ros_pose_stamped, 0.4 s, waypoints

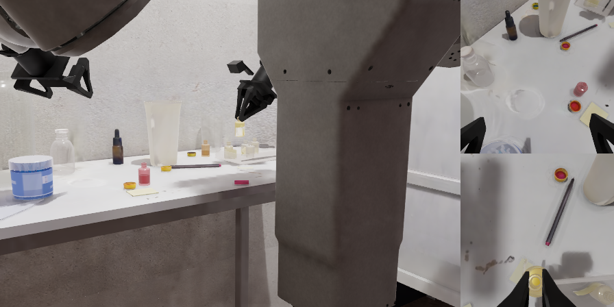R 397 -56 131, 2 62 -78, 100 -3 1, 11. L 360 380 202, 49 -62 -62, -79 -62 0, 89. Camera -575 623 245, 82 -55 -18, -55 -83 0
right_pose: {position: {x: 0.3969, y: -0.0563, z: 0.1307}, orientation: {x: -0.675, y: -0.659, z: -0.239, w: 0.229}}
right_gripper: {position: 0.0107}
left_pose: {position: {x: 0.3601, y: 0.3799, z: 0.2025}, orientation: {x: 0.809, y: -0.392, z: 0.394, w: 0.191}}
left_gripper: {position: 0.0891}

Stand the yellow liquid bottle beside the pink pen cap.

right_pose: {position: {x: 0.2717, y: 0.0223, z: 0.1122}, orientation: {x: -0.639, y: -0.692, z: -0.226, w: 0.248}}
right_gripper: {position: 0.0000}
left_pose: {position: {x: 0.3602, y: 0.3798, z: 0.2027}, orientation: {x: 0.808, y: -0.393, z: 0.394, w: 0.191}}
